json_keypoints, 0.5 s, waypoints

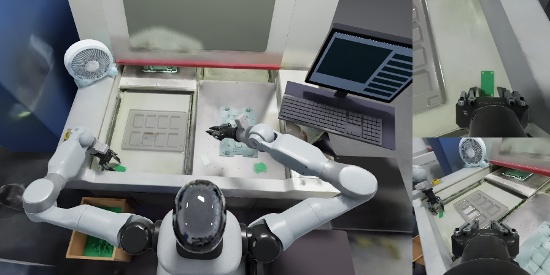R 490 -15 271, 41 69 -60, 77 -62 -17, 26. L 388 476 17, -8 -27 -96, -95 31 0, 53. Camera -104 -18 1301, 47 1 -88, 4 -100 1
{"right": {"points": [440.7, -97.2, 343.0, 473.0, -0.7, 275.3, 508.0, -28.8, 267.3]}, "left": {"points": [397.4, 508.2, 132.6, 352.7, 487.4, 17.2, 422.3, 465.0, 17.5]}}

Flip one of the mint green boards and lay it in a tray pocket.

{"right": {"points": [440.7, -97.1, 342.9, 472.8, -0.6, 275.3, 508.1, -28.9, 267.3]}, "left": {"points": [398.1, 508.6, 126.4, 377.9, 480.5, 11.1, 396.9, 474.1, 11.1]}}
